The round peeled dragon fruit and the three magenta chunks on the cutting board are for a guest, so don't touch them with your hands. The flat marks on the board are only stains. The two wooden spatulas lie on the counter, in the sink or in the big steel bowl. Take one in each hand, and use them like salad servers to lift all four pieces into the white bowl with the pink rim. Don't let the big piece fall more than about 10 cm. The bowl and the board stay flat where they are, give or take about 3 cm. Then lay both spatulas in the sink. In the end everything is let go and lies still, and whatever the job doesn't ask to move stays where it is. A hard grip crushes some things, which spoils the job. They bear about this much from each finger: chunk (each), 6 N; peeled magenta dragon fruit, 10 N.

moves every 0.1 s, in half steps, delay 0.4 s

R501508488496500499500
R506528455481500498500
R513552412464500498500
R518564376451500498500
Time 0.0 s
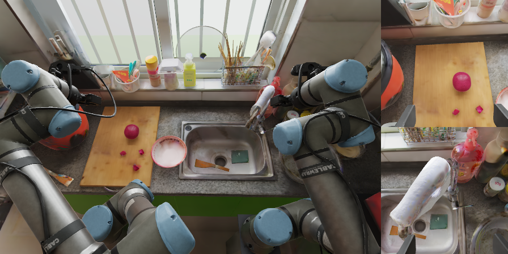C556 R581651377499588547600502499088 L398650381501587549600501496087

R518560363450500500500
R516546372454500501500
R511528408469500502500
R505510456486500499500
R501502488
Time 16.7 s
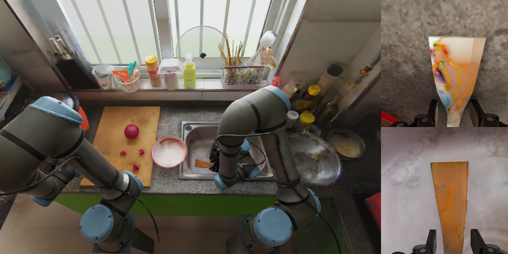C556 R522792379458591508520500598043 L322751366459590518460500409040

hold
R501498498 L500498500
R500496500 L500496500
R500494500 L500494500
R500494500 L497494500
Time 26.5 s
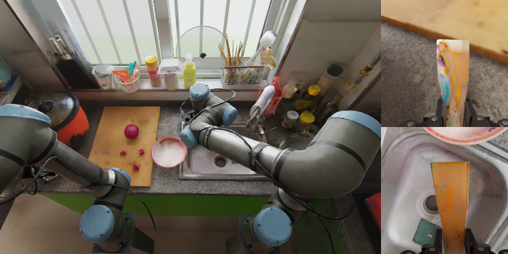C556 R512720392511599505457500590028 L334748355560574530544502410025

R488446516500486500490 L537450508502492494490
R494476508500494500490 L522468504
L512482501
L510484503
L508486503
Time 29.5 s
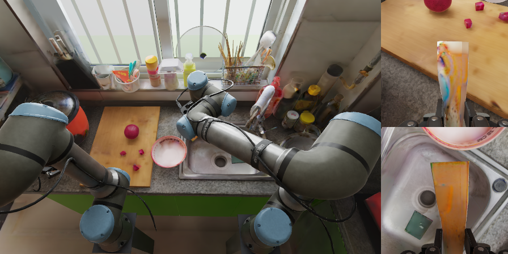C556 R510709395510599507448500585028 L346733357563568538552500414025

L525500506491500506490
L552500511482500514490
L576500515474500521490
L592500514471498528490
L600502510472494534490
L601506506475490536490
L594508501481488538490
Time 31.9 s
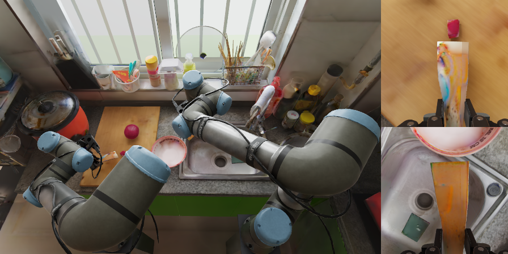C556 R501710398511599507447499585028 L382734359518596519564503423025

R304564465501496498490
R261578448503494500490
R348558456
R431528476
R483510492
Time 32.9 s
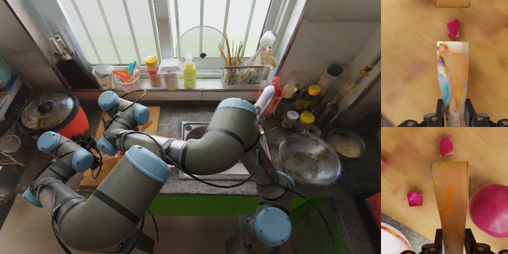C556 R425728393511599511442497581028 L382734359518596519564503423025

R504516495498504503490 L499512504500506500490
R506520495496506505490 L501516506500508500490
R507514498498508506490 L501514506500508500490
R507512498499508504490 L502512504500506500490
R504510498499506504490 L499510504500506500490
R503506500 L500506503
R500506500 L500506503
R500506500 L502506501
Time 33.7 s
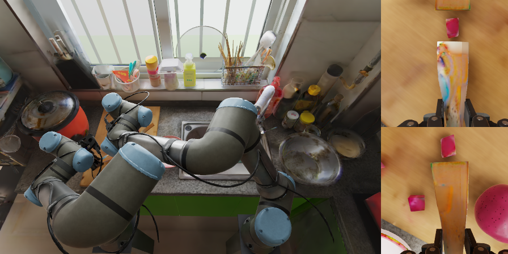C556 R426731392509599509444497583028 L382737360519596518561503421025

R498510499 L502510501
R498512499 L502510501
R497512498 L502510501
R498508499 L502506501
R497506498 L503504502
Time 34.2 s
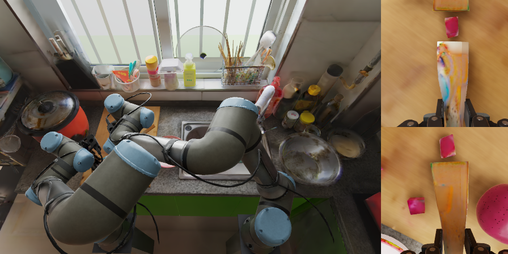C556 R426733391507599508447496584028 L382739361520596518559503419025

R497506498 L505502504
R495506496 L505502504
R494504495 L505502504
R494504495 L503502502
R494502498 L503500502
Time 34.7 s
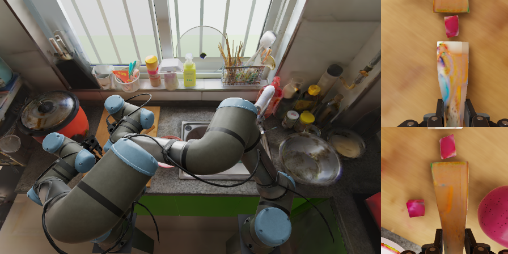C556 R426734391507599509447496584028 L383740361520596518559503419025

R496502499 L503500502
R495500496 L502500504
R496502495 L501500506
R498502493 L501498506
R499502494 L501498506
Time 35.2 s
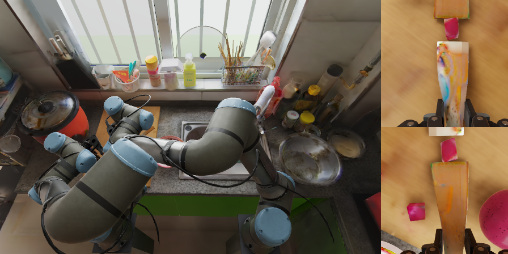C556 R425735390507599508447497584028 L384741362520596518559503419025

R498498496 L499494504
R497494498 L499494504
R498492499 L498494503
R498494499 L499496502
R497494500
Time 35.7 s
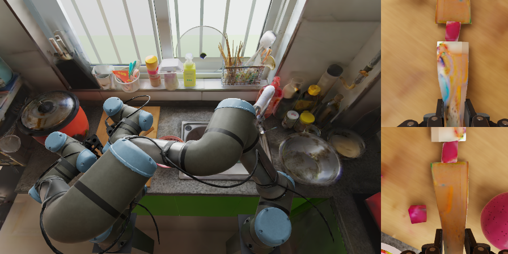C556 R425735389507599508447497584028 L384741362520596518559503419025

R497496500
R497496500
hold
hold
hold
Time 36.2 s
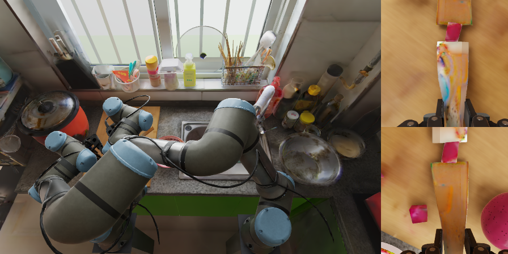C556 R425735389507599508447497585028 L384740362520596518559503419025

L502500501
R498500499 L503500502
R498488499 L502488501
R498474499 L502474501
R520454500 L520454500
R540442500 L542442501
R560430500 L560430500
R566428499 L564426501
R544454501 L543452500
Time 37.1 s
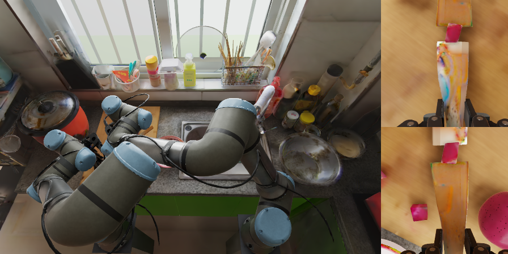C556 R424732389507599508447497584028 L385737363520596518559503419025

R522482501 L519478502
R502502501 L500500500
R502504501
R502504501
R502504501
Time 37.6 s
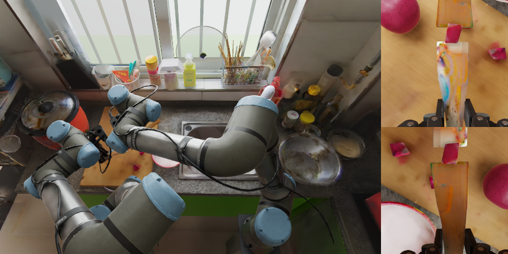C556 R435718389507599508447496584028 L396724363519596518559503419025

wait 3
R513504500 L513502500
R523504500 L526504499
R533504500 L533504500
R530498500 L533504500
R533500500 L532504501
R533498500 L534504501499500502490
R533500500 L533504500
R530500500 L531504498
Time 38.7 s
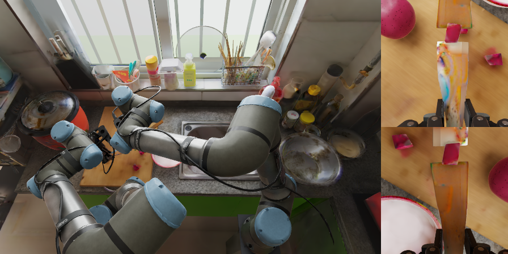C556 R439720389507599508447497584028 L400724363520596518559503419025

R530500500 L531504498
R533500500 L533504500
R533500500 L533504500499500502490
R533500500 L532504501
R532500501 L532504501
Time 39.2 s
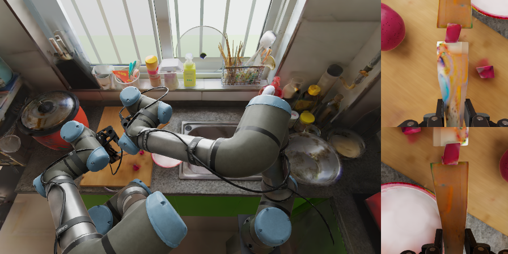C556 R446721389507599508447497584028 L407725363519597517559503419025

R533500500 L533504500
R533500500 L534504498499500502490
R531500498 L531504498
R530500500 L531504498
R530502500 L531506498
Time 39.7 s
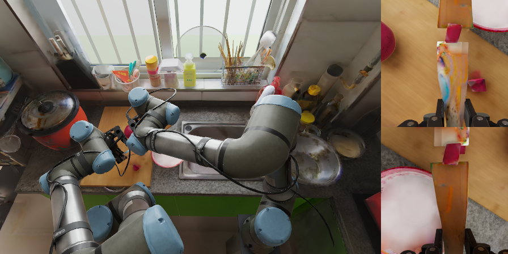C556 R453721389507599508447497584028 L413726363519597517559503419025

R532500501 L533504500499502502490
R533500500 L532504501
R533500500 L532504501
R533502500 L532504501
R532502501 L533504500500500503490
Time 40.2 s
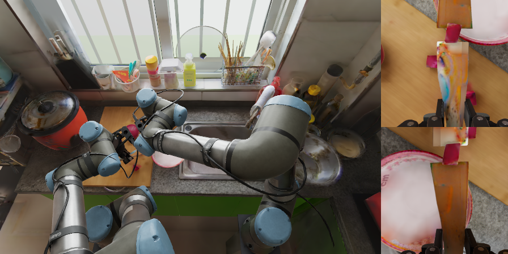C556 R461723389507599508447497584028 L421727363518597516559503419025

R530502500 L531506498
R528506499 L530510500
R528510499 L528514499
R527514500 L530516500
R527512500 L527516500499498502490
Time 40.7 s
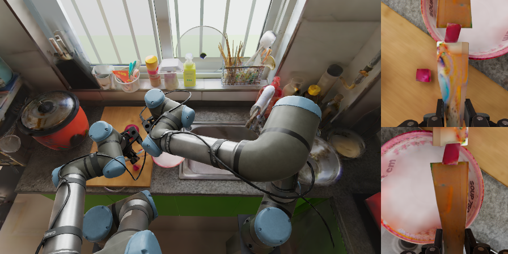C556 R468724389507599508447497584028 L429728363517597516558503419025

R523518500 L523522500
R518522499 L517526500
R512520501 L511522498
R510508503 L502508497
R511496506 L493498492
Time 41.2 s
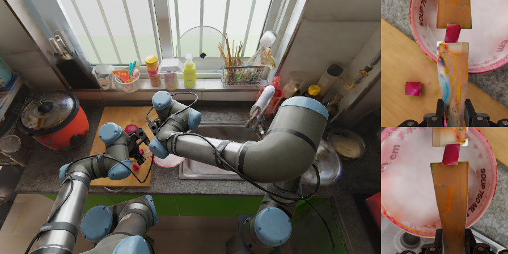C556 R474727389507599508447497584028 L435731363516597515559503419025

R514490508 L486492492
R516486509 L484490491
R505468504 L480472487
R492450497 L474454485
R477444490 L469446484
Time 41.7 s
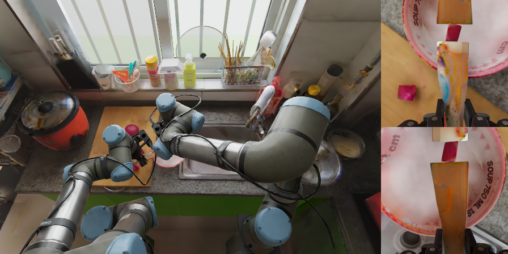C556 R477730389507599508447497584028 L437734362516598515559503419025

R472450487 L471454486
R480470490 L482474491
R491484496 L491488498
R498496499
R498496499
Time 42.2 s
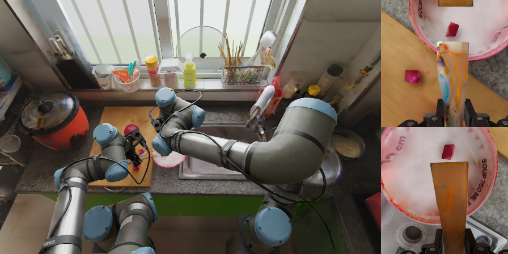C556 R478723389507599508447497585028 L432727359516598515559503419025

R498496499
hold
hold
hold
R489502494501500498490 L489502494
R478504489 L480504487
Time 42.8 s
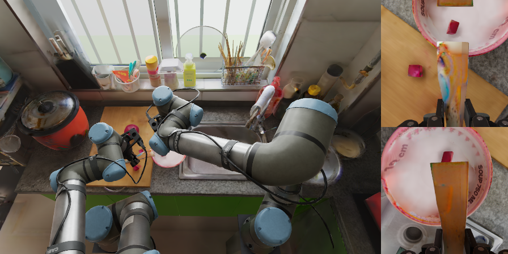C556 R475719388507599508447497584028 L430724358516598515559503419025

R472508484 L473508482
R472510484 L474510481
R472510484 L473510482
R471510486 L476510482
R472510487 L476510482
R471510486501502498490 L476510482
R471508486 L473510482
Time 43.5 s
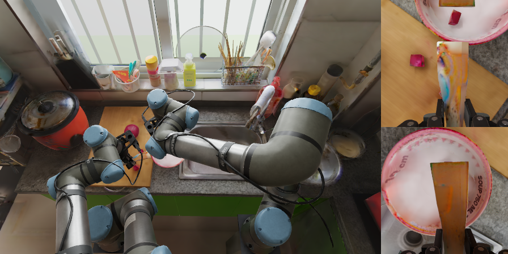C556 R471720385508599509447497584028 L425725355515598515559503419025

R472508484 L475510484
R474510485 L475510484
R472510484 L475510484497502500490
R471510486 L475510484
R471510486 L474510481
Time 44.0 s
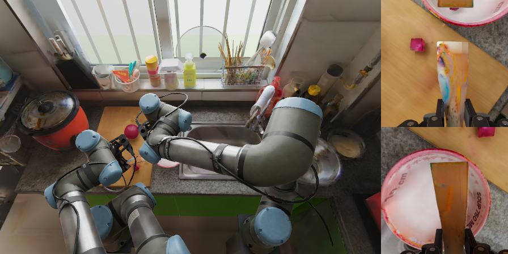C556 R464722382508599509447496585028 L418727352515598515559503419025

R474510485 L476510482
R474510485 L478510483
R477508488 L480510487
R478508489 L482508487
R482508491500500497490 L484508488
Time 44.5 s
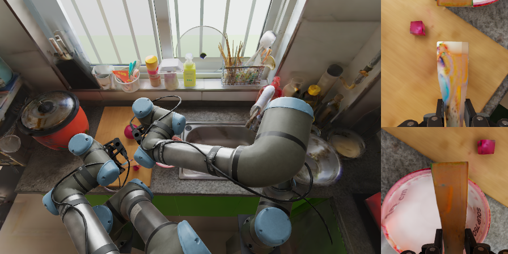C556 R458723378508599509447496585028 L412728348515598514558503419025

R485506494 L490506490
R488508493 L490508493
R489508494 L492508494
R488508493 L490508493
R489508494 L492506491
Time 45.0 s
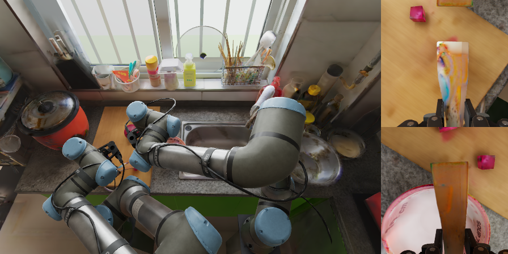C556 R454725376509599509447496585028 L408730346515598514558503419025

R489506494 L492506491
R491506496 L493508492
R491506496 L494508495
R491506496 L496506495
R492506497 L495504496
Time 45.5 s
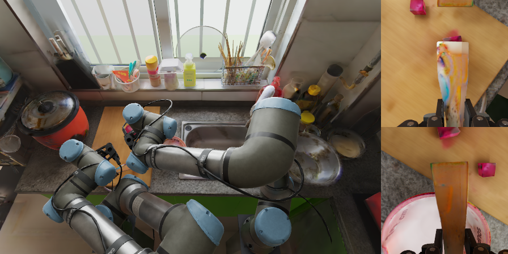C556 R451726374509599509447497585028 L405731344515598514558503419025

R492504497 L496504495
R494506498 L496506495
R494504498 L498506496
R494506498 L498506496
R494504498 L498504496
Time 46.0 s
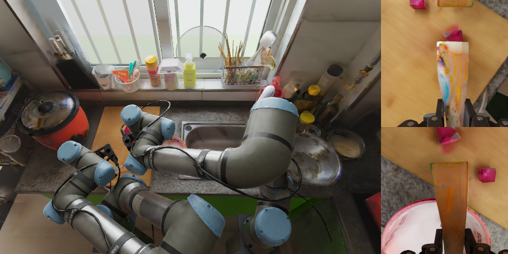C556 R449727373510599509447497585028 L404732343515598514558503419025

R494506498 L496504495
R494504498 L498504496
R494504498 L498506496
R494504498 L498506496
R494504498 L497504498
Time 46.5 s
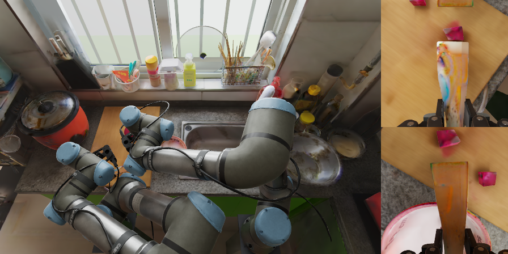C556 R448727372510599509447497585028 L402732343515598514558503419025

R494504498 L497504498
R496504499 L500504497
R498504499 L500504497
hold
hold
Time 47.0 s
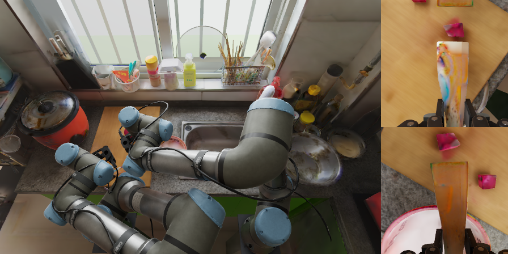C556 R447728372510599509447497585028 L401733342515598514558503419025

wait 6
R497506498 L503506500
R494512495 L504512501
R493516492 L504514501500500503490
R495514494 L504514501
R495512494 L504512501
R495510496 L503510502
R495510496 L502508501
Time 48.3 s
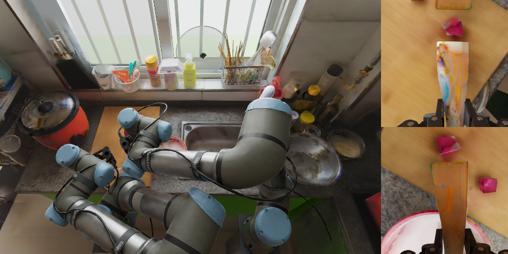C556 R446729371510599509447497585028 L402734342515598514558503419025

R497510498 L502510501
R497510498 L502510501
R498508499 L502508501
R498508499 L502508501
R498506499 L502508501
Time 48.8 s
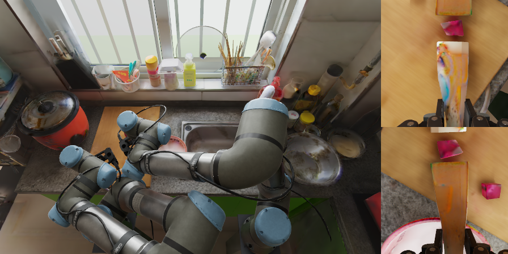C556 R445732370510599509447497585028 L403737342514598514558503419025

R498504499 L502504501
R498502499 L503502502
R497502498 L505502504
R495502496 L504502505
R495502496 L505502504
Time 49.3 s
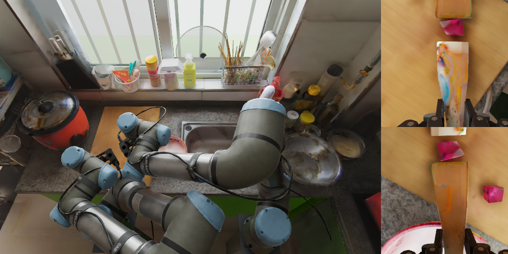C556 R445734370510599509447497585028 L403739342514598514558503419025

R494502498 L505502504
R496500499 L503502502
R494498498 L503500502
R494498498 L503500502
R494498498 L505500504
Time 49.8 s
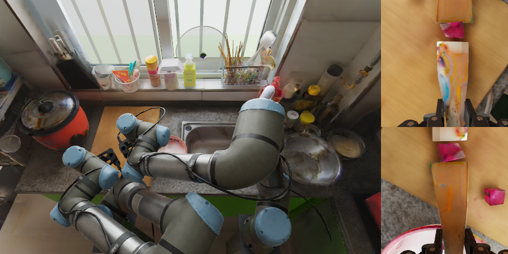C556 R444734369510599509447497585028 L404739343514598514558503419025

R496496499 L503498502
R497492500 L503494502
R497494500 L502494501
R497494500 L499496502
R497496500
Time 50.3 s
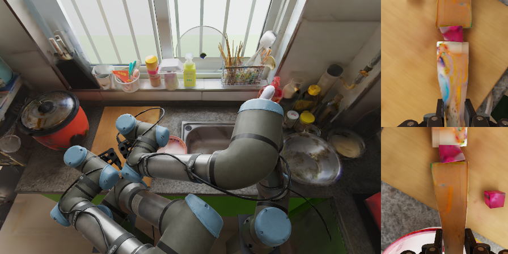C556 R443735369510599509447497585028 L404739343514598514558503419025

R497496500
R498496499
R498496499
R500496500
hold
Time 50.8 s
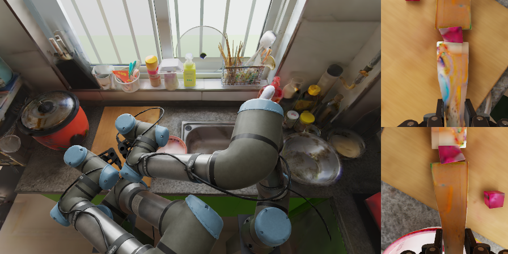C556 R443734369510599509447497585028 L405739343514598514558503419025

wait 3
R500488500 L500486500
R500476500 L500474500
R518454509 L520452507
R536442515 L539442514
R556428522 L557430520
R560426520 L560428520
R542452514 L540452513
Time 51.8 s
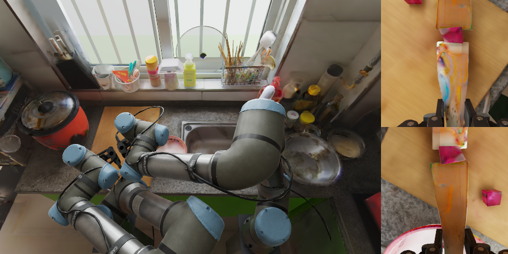C556 R443732368510599509447497585028 L405737343514598514558503419025

R518480506 L518480506
hold
hold
hold
hold
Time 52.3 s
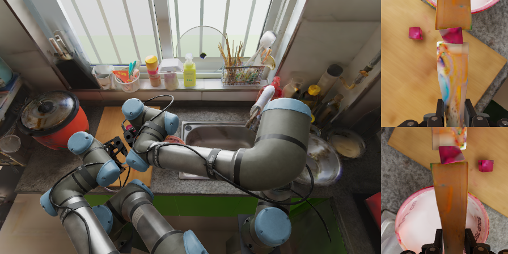C556 R453717372509599509447497585028 L415722347514598515558504419025

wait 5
R512504504 L510502503
R522508507 L522504507
R530508510 L530508510
R527504510 L528508509
R527504510 L527508510
R530506510500500503490 L528506509499500502490
R530506510 L530508510
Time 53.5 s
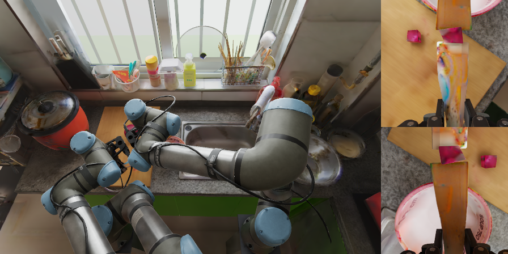C556 R456719373510599509447497585028 L417723348514598514558503419025

R528506509 L528506509
R527506510 L527508510
R527506510 L527506510
R530506510 L530508510499500502490
R528504509500500503490 L528506509
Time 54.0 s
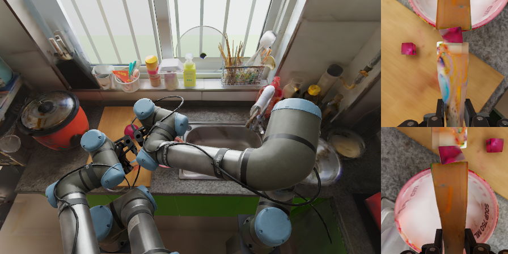C556 R462721375509599509447497585028 L423725350514598514558503419025

R529506512 L527508510
R527508510 L526508512
R529510512 L529510512
R528510509499500502490 L530510510
R527510510 L528512509499500502490
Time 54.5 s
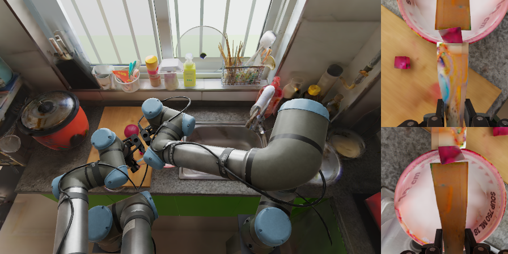C556 R468723377509599509447497585028 L430727352513598513558503419025

R527512508 L526514509
R526514509 L526516509
R526514509 L524514511
R521518508499500502490 L521518508
R518522506 L517522508
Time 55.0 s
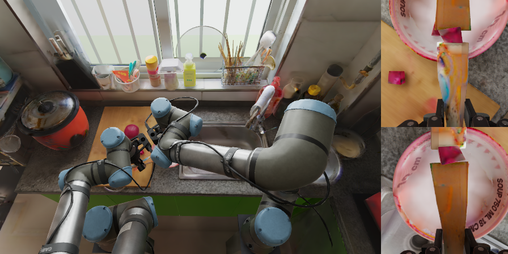C556 R475726380508599509447497585028 L437729354512598513558503419025

R514512505 L504514501
R512502507 L496502495
R514490508 L486490492
R516486512 L484488491
R506476512500498500490 L480482493500498500490
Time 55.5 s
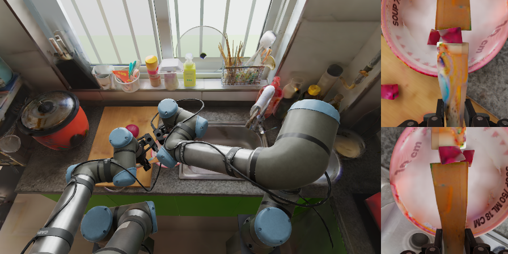C556 R480730382507599508447497585028 L441733356512598513558503419025

R495470514 L479474494
R479472514502494501490 L477478500501494498490
R474482515502494501490 L475486504503494500490
R469490514501492498490 L475494504502492497490
R469492512501494498490 L476496502501494498490
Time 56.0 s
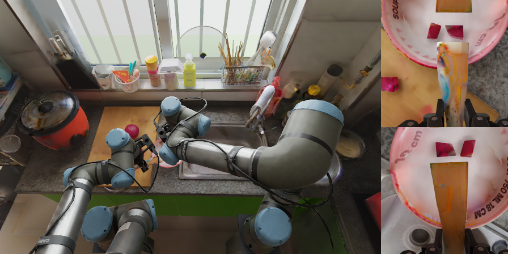C556 R483729383507599508447497585028 L439732354512598512558503419025

R469492512501492498490 L476496502502492497490
R469494512501494498490 L476496502501494498490
R468494513501492498490 L476498502502494497490
R469496512501494498490 L477500500501494498490
R469496512501492498490 L476500502504492498490
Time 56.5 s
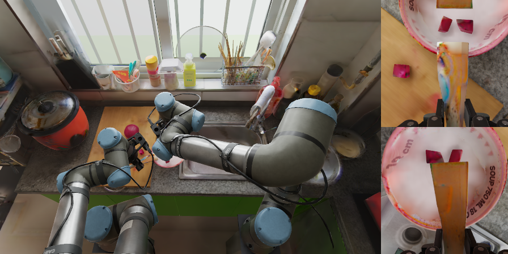C556 R476725386507599509443497582028 L433729355513598514563503422025

R467496510501494498490 L476502502501492498490
R468496513501492498490 L476500502502494497490
R469498512500494500490 L479500502501494498490
R469498512501492498490 L478500503502494497490
R470498510501494498490 L478502503501494498490
